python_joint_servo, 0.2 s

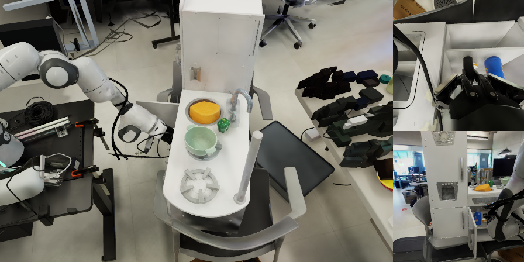R joints 24 79 -21 -89 26 206 16, 770 1 56, 72 -22 -66, 29 96 0, 30. Camera 677 -799 1190, 10 61 -78, 99 -16 1
arm.servo_j([0.425, 1.378, -0.368, -1.551, 0.445, 3.593, 0.285])
arm.gripper.move(0.030)

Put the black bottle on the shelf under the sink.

arm.servo_j([0.418, 1.380, -0.366, -1.548, 0.434, 3.597, 0.293])
arm.gripper.move(0.000)
